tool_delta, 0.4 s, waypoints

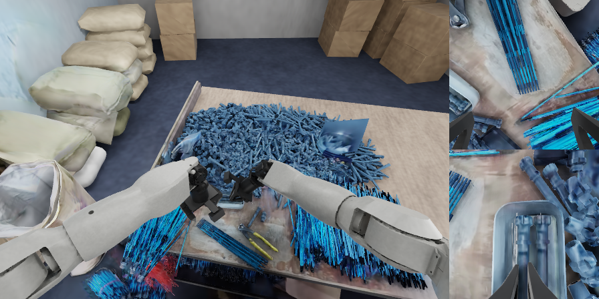R 30 832 465, -60 80 -9, 9 18 98, 8. L -74 733 359, 8 99 -11, -77 0 -64, 89. Base. Camera 873, 0 75 66, 100 0 0

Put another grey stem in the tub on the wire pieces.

R500498502500500500492 L500500500500500500499 B500500500
